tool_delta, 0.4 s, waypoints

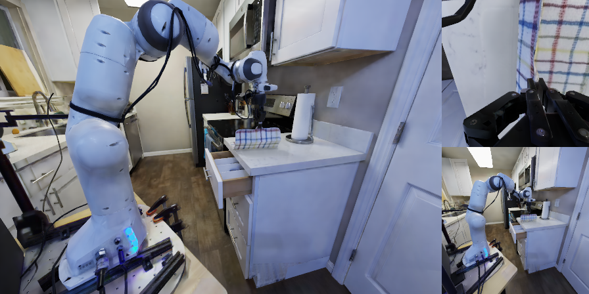R 201 183 821, 9 100 0, -14 1 99, 9. Camera 324, -1 34 94, 100 2 0

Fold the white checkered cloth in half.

R479573499499497503491
